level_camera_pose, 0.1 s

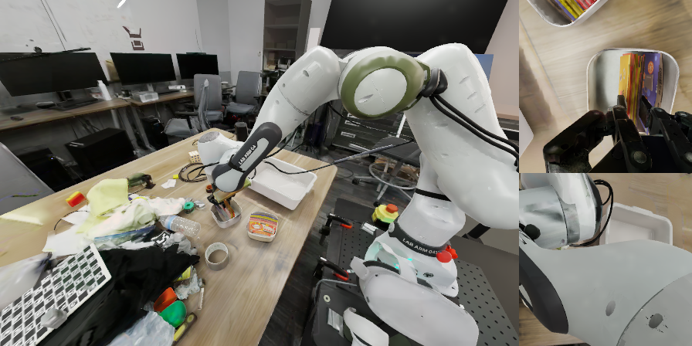R -131 567 536, 5 99 10, -79 10 -60, 17. Camera 657, 2 59 81, 100 -3 0
R467642384505599510421510440017

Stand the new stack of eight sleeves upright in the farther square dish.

R466647385506599509422510439000
